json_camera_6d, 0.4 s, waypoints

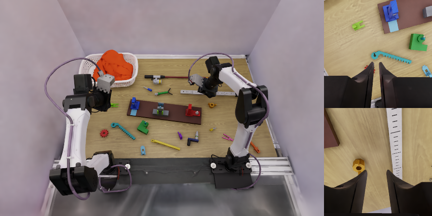R 274 -84 1037, -15 33 93, 22 -91 35, 34. L -254 -17 843, 24 -14 96, 92 33 -18, 10. Camera 938, 1 -49 -87
{"right": {"position": [0.274, -0.084, 1.037], "rotation": [-0.964, -0.259, -0.068, 0.219, -0.909, 0.354], "gripper": 0.034}, "left": {"position": [-0.254, -0.017, 0.843], "rotation": [0.295, -0.932, -0.212, 0.924, 0.335, -0.184], "gripper": 0.010}}

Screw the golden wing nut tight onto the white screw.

{"right": {"position": [0.289, -0.046, 1.028], "rotation": [-0.969, -0.245, -0.015, 0.208, -0.853, 0.479], "gripper": 0.034}, "left": {"position": [-0.254, -0.017, 0.843], "rotation": [0.295, -0.931, -0.213, 0.924, 0.335, -0.184], "gripper": 0.010}}
